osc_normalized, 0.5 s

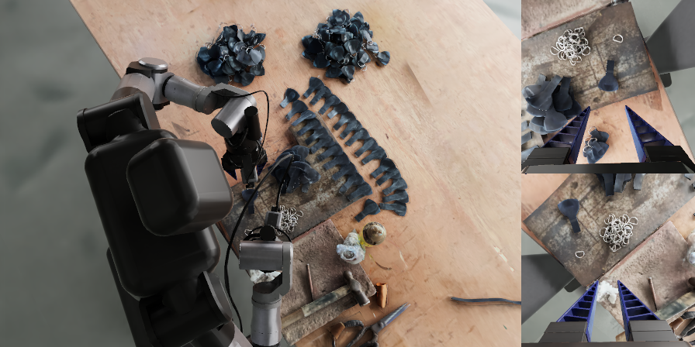R 210 -125 84, 14 20 -97, 85 -53 1, 37. L 232 109 63, -6 -39 -92, -98 20 -2, 67. Camera 123 -257 1444, 10 25 -96, 92 -38 0

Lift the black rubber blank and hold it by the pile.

[-0.041, 0.008, -0.030, -0.024, 0.027, 0.015, 0.34, -0.014, -0.017, -0.032, 0.022, 0.008, -0.041, -0.25]
